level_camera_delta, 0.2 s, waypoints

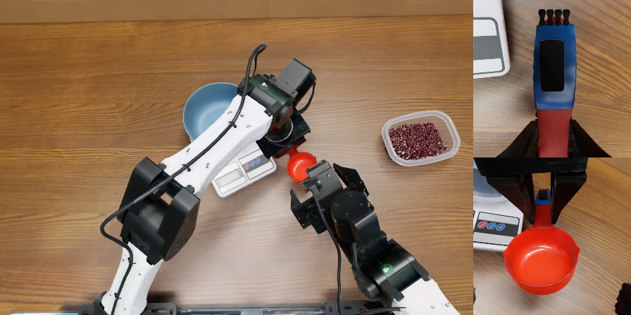R 140 760 219, -27 56 78, 85 -25 47, 89. L 96 795 308, 30 95 0, 83 -26 48, 17. Camera 904, -2 94 34, 100 2 0

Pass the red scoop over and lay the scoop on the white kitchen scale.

R496505506500499499500 L500500500500500500483
